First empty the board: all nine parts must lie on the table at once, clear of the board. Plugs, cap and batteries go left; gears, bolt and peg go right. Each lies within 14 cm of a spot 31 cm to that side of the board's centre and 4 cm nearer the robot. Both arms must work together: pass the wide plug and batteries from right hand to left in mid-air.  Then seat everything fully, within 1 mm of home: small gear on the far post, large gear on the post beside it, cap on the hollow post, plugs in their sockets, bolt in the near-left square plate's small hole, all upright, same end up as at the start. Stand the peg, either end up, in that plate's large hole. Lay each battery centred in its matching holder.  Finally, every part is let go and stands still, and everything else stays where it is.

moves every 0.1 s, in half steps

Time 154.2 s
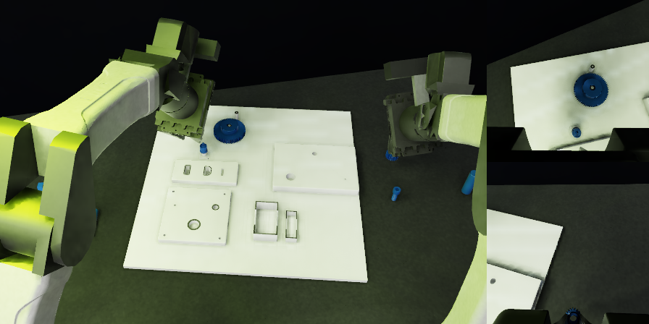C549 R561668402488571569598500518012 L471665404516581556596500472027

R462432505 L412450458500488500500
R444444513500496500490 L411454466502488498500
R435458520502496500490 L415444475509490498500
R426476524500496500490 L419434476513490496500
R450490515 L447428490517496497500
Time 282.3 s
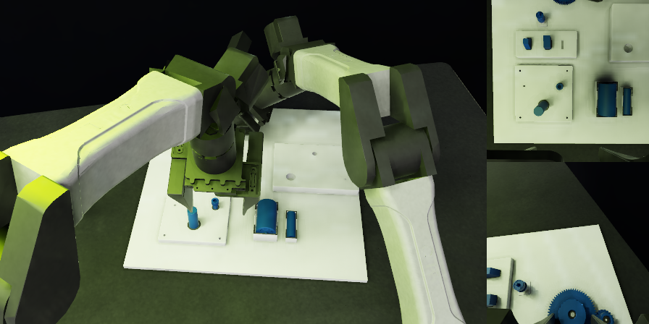C549 R490675423425563521525497597044 L485655358503595531600500492074

R495482503519490496500
R495482503517490495500
R495482503515492497500
R498482502511494496500
R498482502511496498500
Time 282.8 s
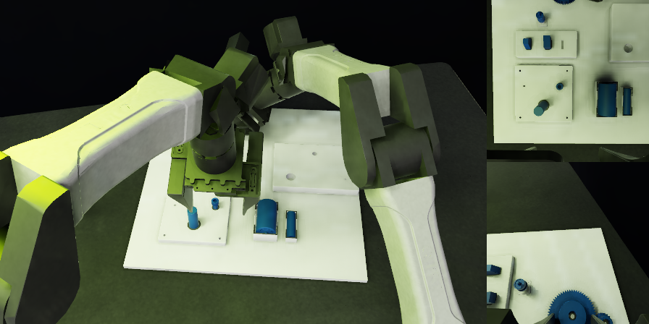C549 R489675424424562521521492598044 L485655358503595531600500492074

R498482502509498498500
R498484502507498497500
R498484502
R500486502
R500486502
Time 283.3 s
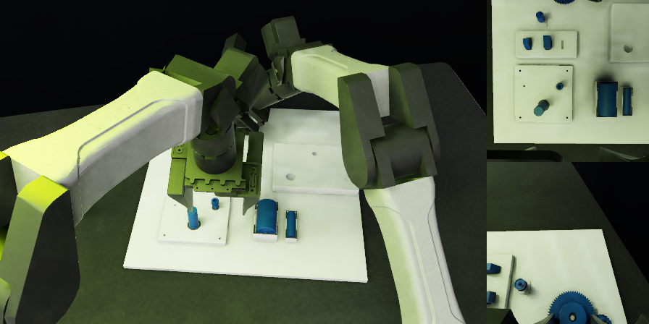C549 R489675424425563522519489598044 L485655358503595531600500492074

R500486502
R500486502
R500486502
R500488502
R500488502
R499488504
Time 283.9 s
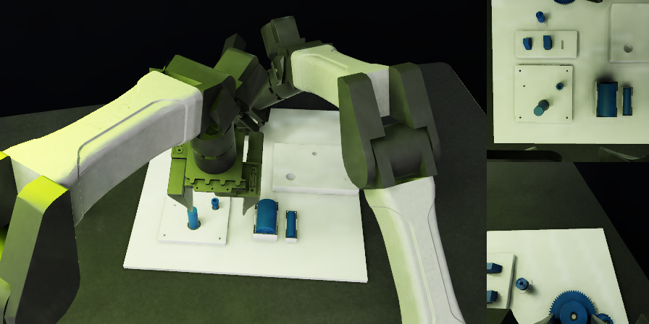C549 R489675423426563521519490598044 L485655358503595531600500492074

R499488504
R497488505
R499490504
R499494504
hold
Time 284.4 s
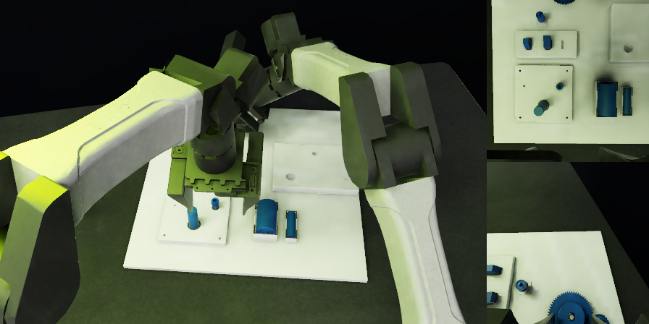C549 R489673424425563522519489597044 L485655358503595531600500492074

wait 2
R500500500
R500496500
R500494500
R498490500
R498486500
R498482498
R501480496
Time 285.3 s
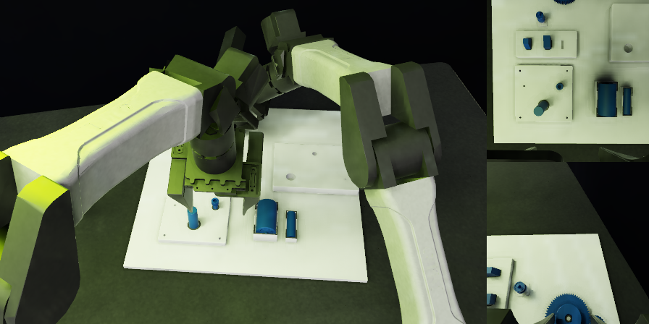C549 R489671425425562523519488597044 L485655358503595531600500492074

R501478494
R504474493
R506470491494502499500
R513472488492506500500
R518476489487508502500
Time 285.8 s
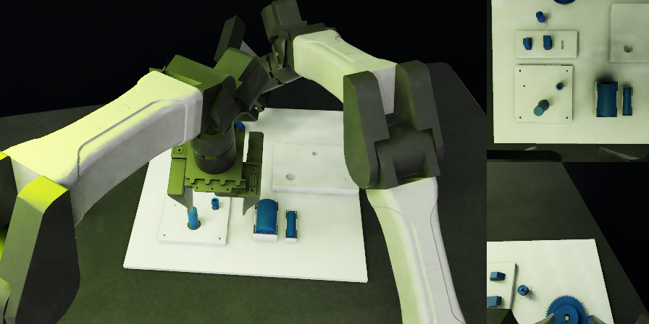C549 R489666424425562523520488597044 L485655358503595531600500492074

R523484488485512503500
R526494491483512503500
R528500491485512503500
R526500491485512503500
R522498490485510503500
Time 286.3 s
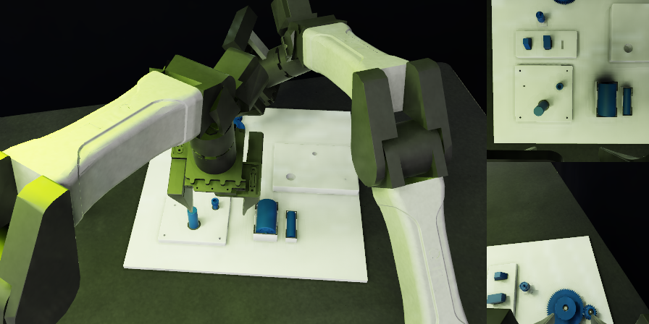C549 R493663425425562525527493596044 L485655358503595531600500492074

R517502487487508504500
R515504487487508502500
R516506489487508502500
R514510489487506502500
R513514488490504500500
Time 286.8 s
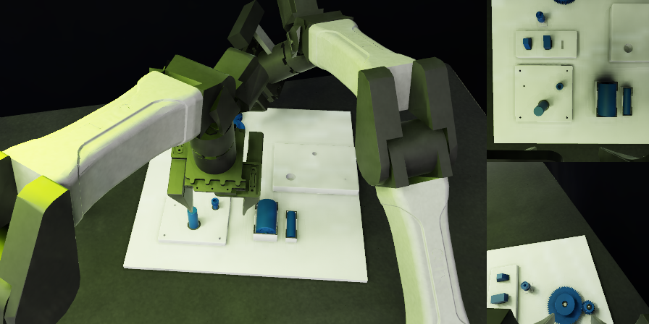C549 R494661425425561526530496595044 L485655358503595531600500492074

R511514488490502500500
R507514487492502500500
R507514487492502500500
R506514489492502498500
R506514491494500499500
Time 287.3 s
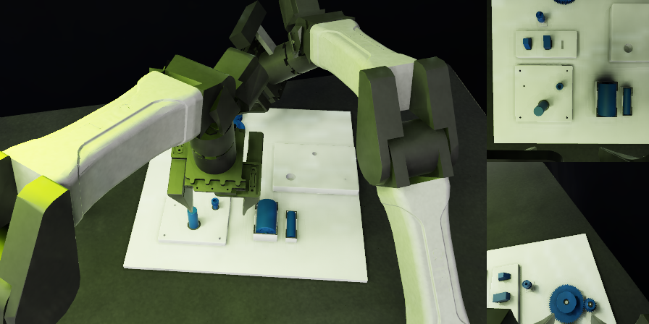C549 R495661424425562525531498595044 L485655358503595531600500492074

R505512493
R503510495
R501508494
R500506498
hold
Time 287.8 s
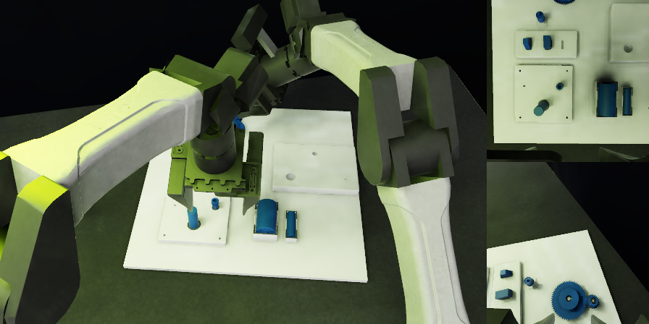C549 R495663423426562524531500595044 L485655358503595531600500492074

hold
hold
hold
hold
hold
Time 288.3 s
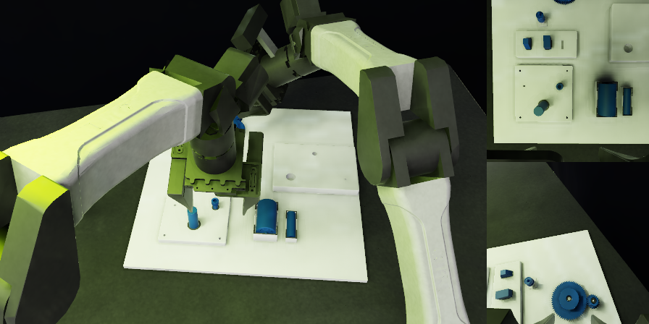C549 R495663423426562524531500595044 L485655358503595531600500492074

hold
hold
hold
hold
hold
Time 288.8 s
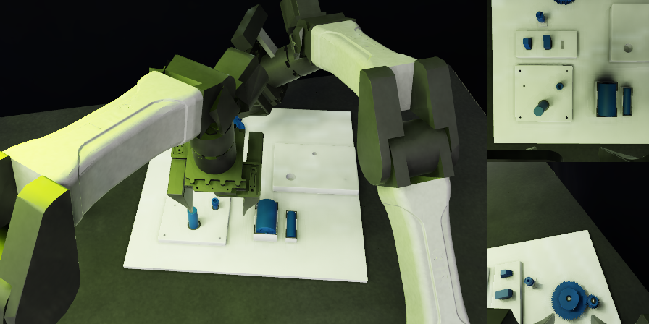C549 R495663423426562524531500595044 L485655358503595531600500492074

hold
hold
